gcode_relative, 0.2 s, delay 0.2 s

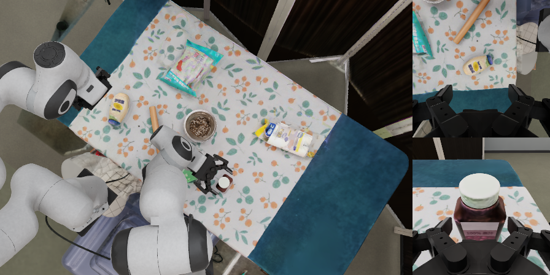R 363 -126 90, 6 -87 -48, -100 -7 0, 85. L 311 374 317, 0 0 -100, -100 0 0, 85. Camera 309 -86 1367, 11 9 -99, 64 -77 0

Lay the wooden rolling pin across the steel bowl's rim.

T1 G91 G1 X-0.5 Y2.4 Z1.2
T2 G91 G1 X-1.0 Y2.7 Z0.1
